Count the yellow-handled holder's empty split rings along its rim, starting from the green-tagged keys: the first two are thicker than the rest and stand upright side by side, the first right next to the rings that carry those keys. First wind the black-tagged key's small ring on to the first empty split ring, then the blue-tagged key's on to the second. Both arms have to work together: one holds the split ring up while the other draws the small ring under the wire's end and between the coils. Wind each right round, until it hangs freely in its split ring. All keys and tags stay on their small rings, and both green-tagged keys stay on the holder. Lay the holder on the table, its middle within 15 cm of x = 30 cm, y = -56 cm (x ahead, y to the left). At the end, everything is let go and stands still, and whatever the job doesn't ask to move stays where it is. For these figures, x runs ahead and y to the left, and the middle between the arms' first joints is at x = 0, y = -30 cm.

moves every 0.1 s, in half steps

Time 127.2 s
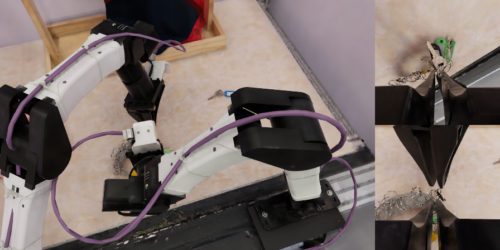C558 R478666338492523597599491510006 L479661346524597490592474472010

L509514497
L509514497
L508514494
L509512497
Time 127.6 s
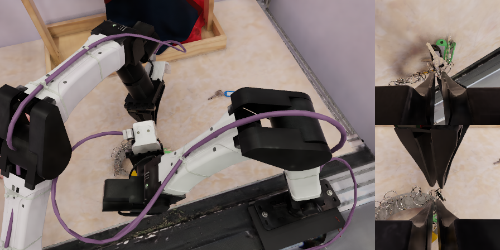C558 R479666338492523597599491510006 L479662346524596490593474472010

L508510496
L509504499
L504502499
hold
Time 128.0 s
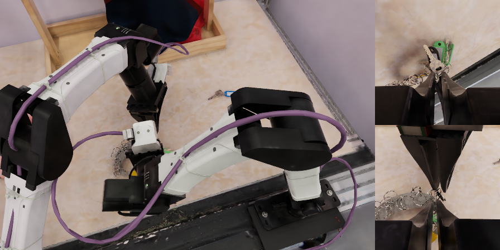C558 R479666338492523597599491510006 L480663346524596490593474473010

hold
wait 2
L496500499
L496502499
hold
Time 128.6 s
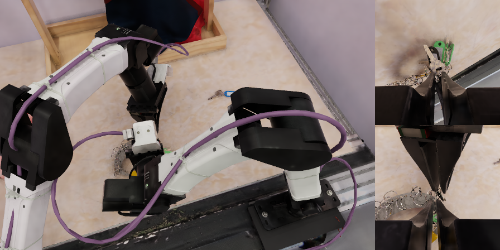C558 R479666338492523597599491510006 L480663345524596489593474473010

L497500501
hold
hold
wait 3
L499498502502500501490
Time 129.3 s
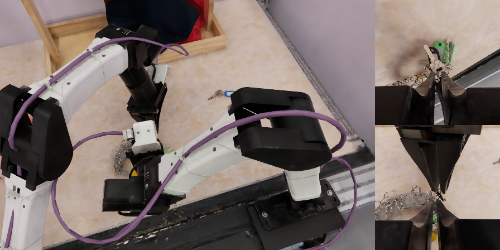C558 R479666338492523597599491510006 L480663345524597489593474473008

L499498502502500501490
L500498500500500500495
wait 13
L499498504500500494499
L496500507498498487499
L496500507496498480499
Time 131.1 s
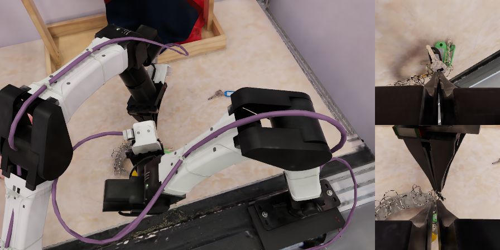C558 R479666338492523597599491510006 L480663346525596489593473474001

L499502504493498475499
L498504506493498475499
L500504506495500475499
L499504508495498475499
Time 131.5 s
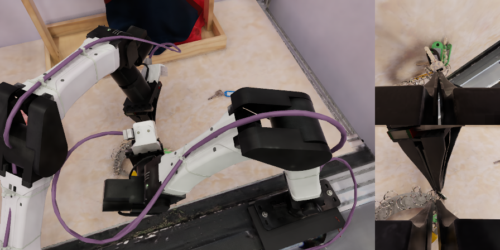C558 R478666337492523597599492510006 L479664346535593485590463478001

L499504508496498473499
L500504506496496473499
L502504507496494473499
L503504505495492475499
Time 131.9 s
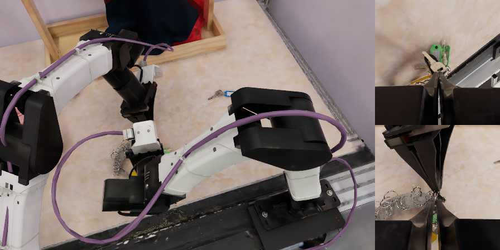C558 R478666337492523597599492510006 L478666347544588483587453483001

L503500505495492475499
L501500504496490480499
L503500505495490482499
L503500505498492487499
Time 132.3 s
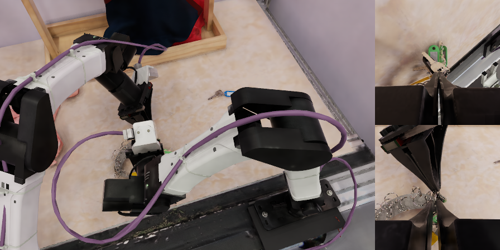C558 R478666337492523597599492510006 L477666347552583482583446489001

L503498505501496490499
L503498503502498492499
L503498503504498495499
L501498503
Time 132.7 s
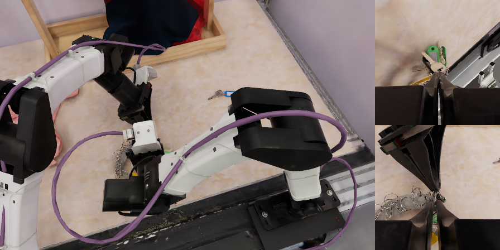C558 R479666337492523597599491510006 L477666347554582482582444490001

L501498504
L501498503
L501498503
L501498503
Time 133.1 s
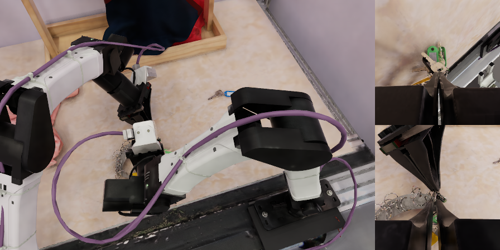C558 R479666337492523597599491510006 L477666347555582483582443490001

L501498503
hold
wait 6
L501500503500500500514
L499500502500500500510
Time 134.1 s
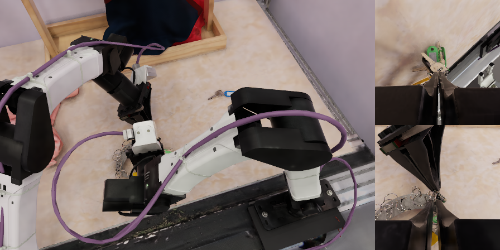C558 R479666338492522597599491510006 L478666347555582484581443490007

L499500502500500500508
R497502497 L499500497
R497504497 L499498496
R499504497 L499498496
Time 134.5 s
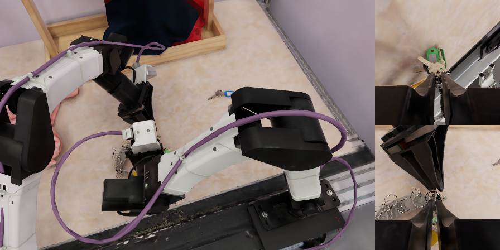C558 R478665338493521597599491509006 L478666348556582484581443490011

R501508498 L499498496
R503508499 L497496497
R501508498 L495494496
R503508499 L493488496498498506500
R503508499 L493482496498496512500
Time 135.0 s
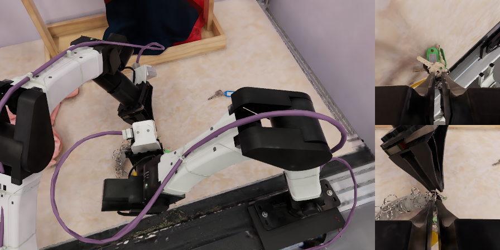C558 R478665338493522597599492509006 L478666348555582484581443490011

R503508499 L494480492501490523500
R503506499 L494478492502484534500
R503506499 L491480489503480543500
R503506499 L497482484504480547500
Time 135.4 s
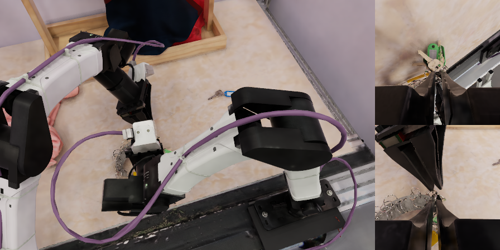C558 R478665338493522597599492509006 L477663347547587487588452496011

R501506498 L497486484503480551500
R501506498 L494488486503478551500
R500506500 L489490488504476554500
R500506500 L490488486505474552500
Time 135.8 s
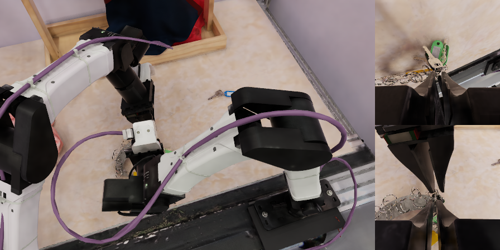C558 R479665338493522597599491509006 L478662346528596492596472504011

R498506499 L490486484503476549500
R499504497 L492486485503478545500
R499504497 L493488487502484532500
L488500490500490525500
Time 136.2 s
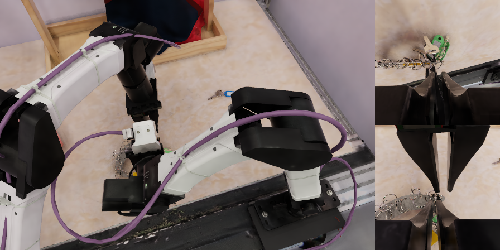C558 R479665338492523597599491510006 L480659344515599495598486513011

L481510494500494521500
L482510498499498516500
L485510500501500515500
L487510500502500513500
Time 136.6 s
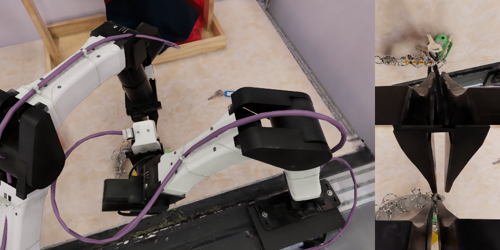C558 R479666337492523597599491510006 L479659343512599495598489515011

L489512501501500511500
L494510500499500508500
L498510499
L501508498
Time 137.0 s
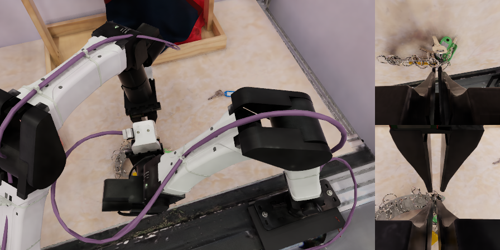C558 R479666337492523597599491510006 L478659344507600496599493515011

L503508499
L503504499
hold
hold
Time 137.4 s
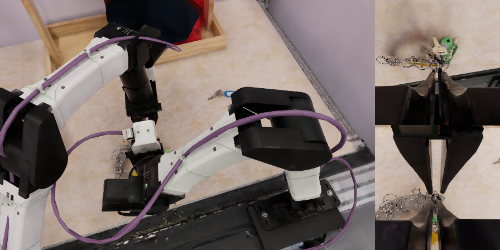C558 R479666337492523597599491510006 L478660343507600495599494515011

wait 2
L498506499501504498500
L494510500501506496500
L494510500501508496500
L494516498501506496500
L497512503503506497500
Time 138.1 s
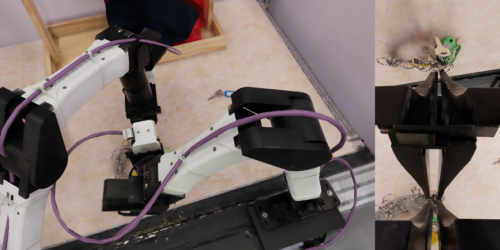C558 R479666337492523597599491510006 L478662342506600493599495514011

L501512504504506495500
R499496502 L503510503504506495500
R499494502 L503510503503506497500
R499494502 L501506503503506497500
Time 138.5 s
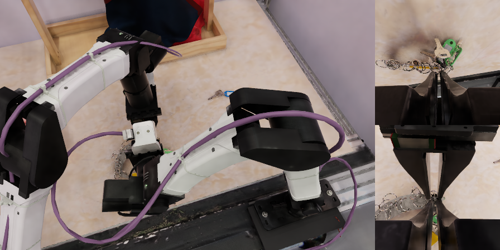C558 R478666337492523597599491510006 L478663342506600493599495513011

R501494503 L501502503503504497500
R501494503 L501502503503504497500
R501496503 L501502503503504497500
R502496501 L501502503503504497500
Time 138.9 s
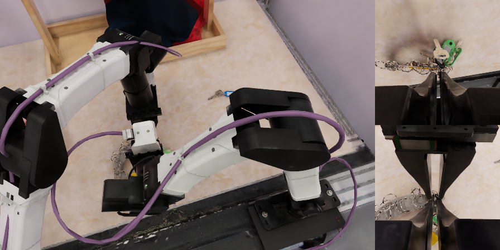C558 R478666337492523597599492510006 L478664343506600494599495513011

R502496501 L502502501503504497500
R504496501
R504496501 L502494501
R504496501 L502490501
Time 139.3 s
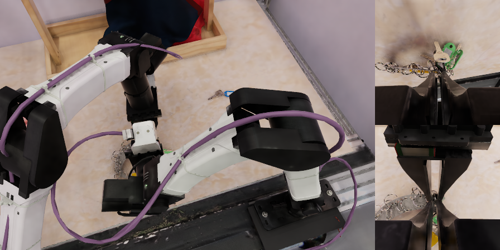C558 R478666337492523597599492510006 L478665343507600494599494511011

R504496501 L502490501
R504496501 L502490501
R502498501 L502490501
L500492500
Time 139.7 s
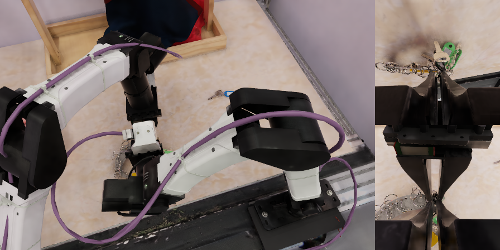C558 R478666338492523597599492510006 L478664343507600495599494511011

L500494500
hold
hold
hold
hold
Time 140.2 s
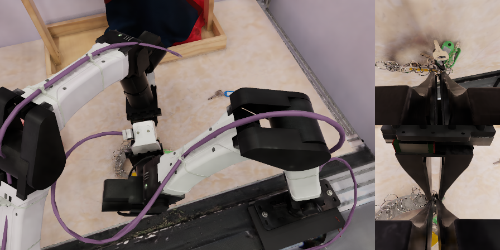C558 R478666338492522597599492510006 L478664343508600495599493511011

L498500499500500500489
L498500499500500500489
L498502499499500502494
L498502499499500502495
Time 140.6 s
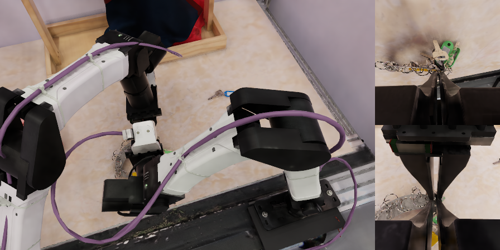C558 R478666338492522597599491510006 L478664343508600495599492511006

L498502499499500502495
L498502499499500502495
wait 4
R500500500500498500514
R500500500500498500508
R501498492500498500506
R495496484
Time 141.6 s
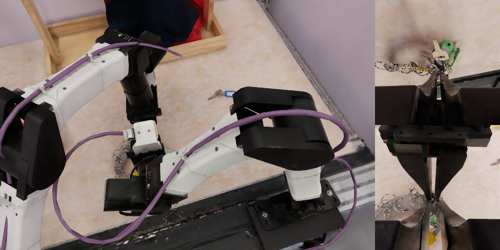C558 R479665338492522597599490510014 L478664343508600495599492511006

R500488466499502496500
R505478451500504487500
R522474450497502482500
R554484461497498476500
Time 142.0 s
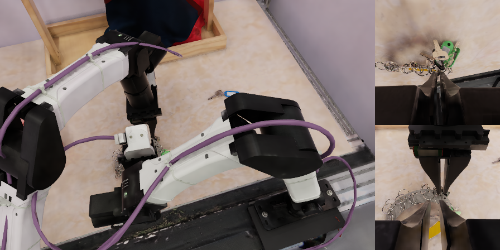C558 R477660331492523597599490510013 L478664343508600495599492511006

R582490486495486484500
R578488504490474499500
R570482512483464514500
R529476507479456527500
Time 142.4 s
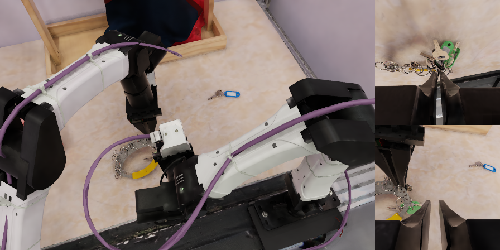C558 R495657333485524596597486519013 L478664343508600495599492511006

R501488503477448526500 L500500500504502501495
R507502504479442519500 L503500499509504505495
R495500503481434513500 L504498493518508508495
R475494498485430508500 L506496487526512510495
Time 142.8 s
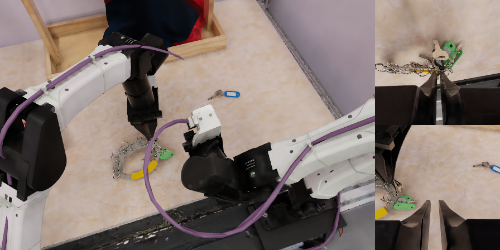C558 R504657337465529589593497537013 L478666342504600497600496509006

R466500494489426501500 L508486488534516511495
R469512490492422493500 L509476499541516509495
R475516486494420492500 L508474507544518506495
R476514482494418492500 L508480509544518506495
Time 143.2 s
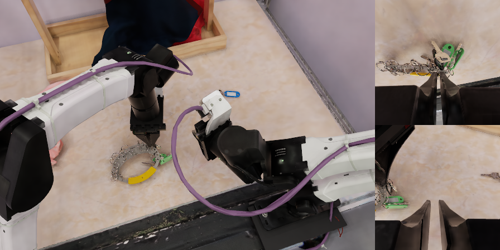C558 R507657341446533578582497558013 L479664337499599510600501499006

R478516478494416492500 L508484509545518504495
R481522473493414489500 L508486507545518504495
R483528467492412487500 L508484507546518502495
R484532459490408486500 L512482510546518500495
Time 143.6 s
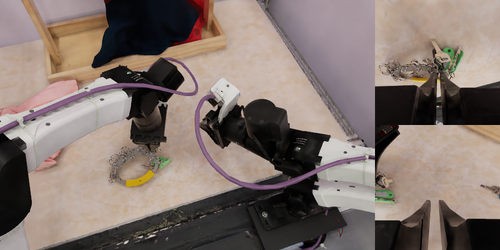C558 R510657346432536564567495574013 L480664333498596526599505490006

R485528455489406488500 L513480512547518496495
R485518455490406493500 L513480512547518496495
R482504457490406497500 L513480512546518494495
R480486462492406504500 L515478513547520492495
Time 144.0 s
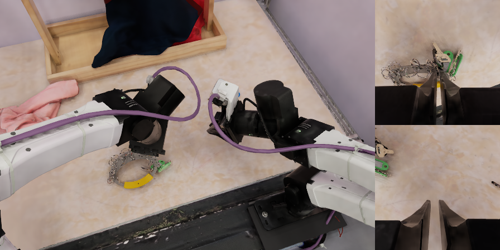C558 R515665347422549540543495590013 L480664330501591541598508481006

R475474465489416509505 L517478512547520490495
R475474465482428511505 L517478512548520488495
R467472458469450511500 L520476510548520486495
R465472458457468510500 L521474513548520486495
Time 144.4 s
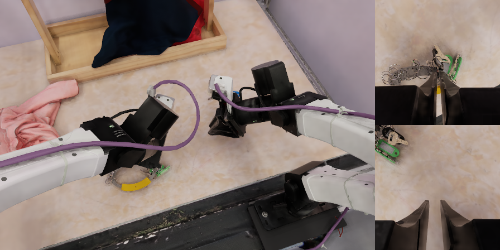C558 R514666346418555516522504598017 L480665326509583555595509471006

R464472461450486507500 L521472513547520483495
R464472468444494505500 L523470514548520482495
R462476467439500502500 L524468512546520479495
R462476467437504499500 L524466510547520477495
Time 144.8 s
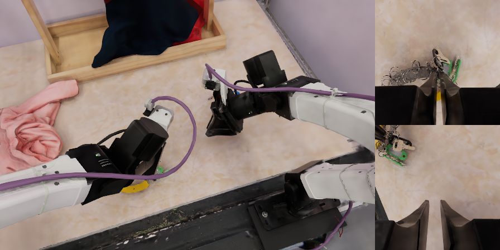C558 R512664344421561506524522594017 L480666323519574565592510462006

R463476470438508497500 L527464508546520475495
R467478473439510493500 L527464508546520473495
R467480477438514491500 L527462507545520470495
R467480477438514489500 L528460505543520470495
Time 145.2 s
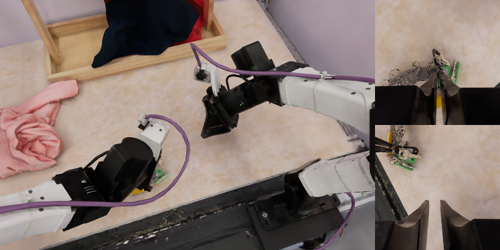C558 R510663342426567496533542585017 L479667320530562572589510455006

R467482477439516487500 L531458501542522465495
R467482477440518485500 L534454500541524463495
R465482478440518483500 L534454498540524460495
R465482478440520483500 L534450498539524458495
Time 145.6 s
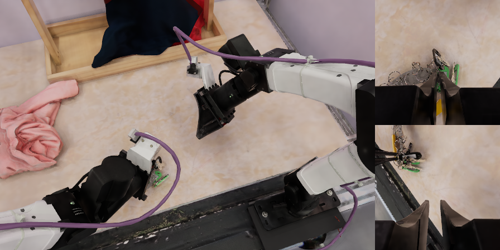C558 R507663341433573488547555569017 L478668317541550576585508448006

R465482478443520482500 L535446496537526455495
R465484478443522480500 L533444494538526453495
R465484478444522478500 L532442500532520460495
R464484480444522478500 L529442507527514469495
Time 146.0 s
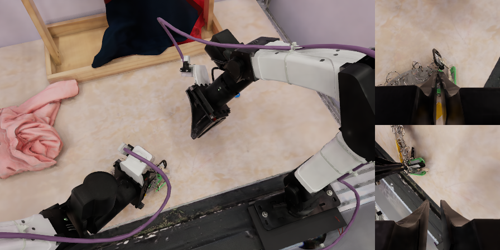C558 R504662340441578479561560552017 L480668315554537576581504441006

R465486478445524476500 L525442512520508475495
R463486478445524474500 L519450512517506478495
R464488476446526472500 L514460509514504483495
R463488478448526471500 L510466507513504485495
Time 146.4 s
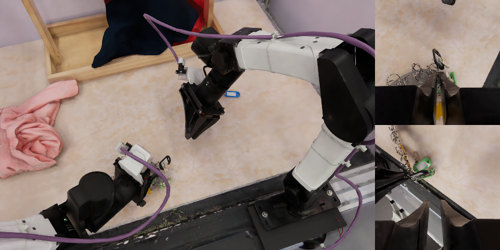C558 R502661338451582470575557532017 L481665315557531576580502439006

R463490478449528469500 L508470507511504487495
R463490478450528467500 L507476504507502490495
R463492478452528466500 L507480504507502492495
R463494478453528464500 L506486502504500495495
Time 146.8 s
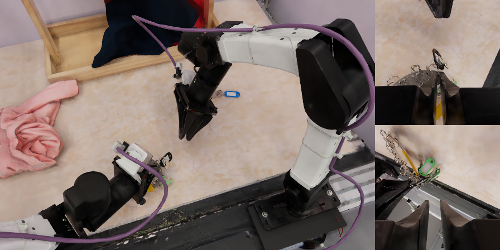C558 R498661337461584462587547514017 L482663316559526576579501439006

R465496476453530462500 L504492501
R465496476456530461500
R466498475456530459500
R467500473457530457500
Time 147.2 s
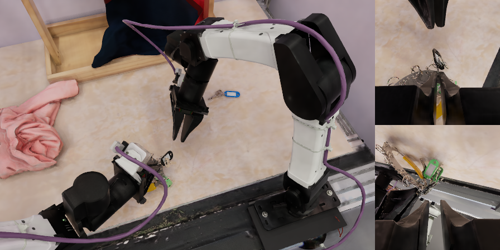C558 R495662336472585455595530498017 L482662316559525576579501439006

R467502473459530456500
R469504471460532454500
R469504471463532452500
R471504472465532451500
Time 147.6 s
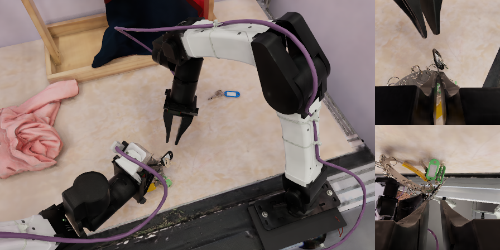C558 R491663335485584449598508484017 L482662316559525576579501439006

R472506470466532449500
R474508469468532448500
R473508466471530453500
R474508464475526461500
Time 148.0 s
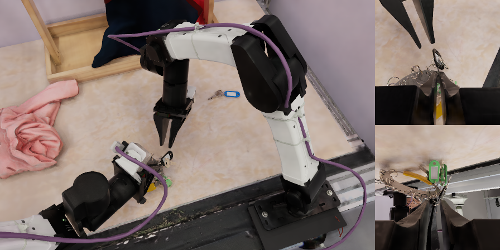C558 R488665333496583444595486474017 L482662316559525576579501439006

R475504467478520470500
R476502469479516481500
R476502471481514488500
R474502471482512492500
